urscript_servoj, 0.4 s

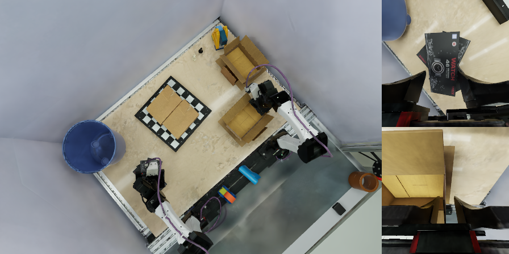R joints -14 75 54 -59 -3 -17, 205 -355 108, 18 1 -98, 7 -100 0, 41. L joints 8 80 48 -28 10 44, 315 339 88, 51 -11 -85, -57 -79 -24, 86. Camera 276 84 1353, 8 -7 -99, -66 -75 0
servoj([-0.2443, 1.3062, 0.9475, -1.0307, -0.0530, -0.3025]) # right
rq_move(133) # right
servoj([0.1338, 1.3879, 0.8414, -0.4849, 0.1808, 0.7592]) # left
rq_move(0) # left

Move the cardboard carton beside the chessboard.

servoj([-0.2402, 1.3145, 0.9460, -1.0308, -0.0517, -0.2898]) # right
rq_move(161) # right
servoj([0.2075, 1.5059, 0.9703, -0.5994, 0.3199, 0.8000]) # left
